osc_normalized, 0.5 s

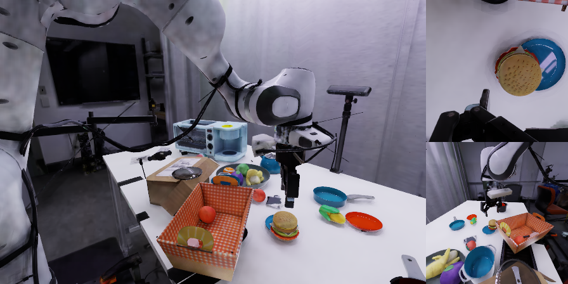R 587 -92 125, 0 1 -100, 73 68 1, 88. Camera 117 -400 446, 56 78 -27, 80 -59 -4

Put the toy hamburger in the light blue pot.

[0.003, 0.003, -0.019, 0.000, 0.000, 0.000, -1.00]
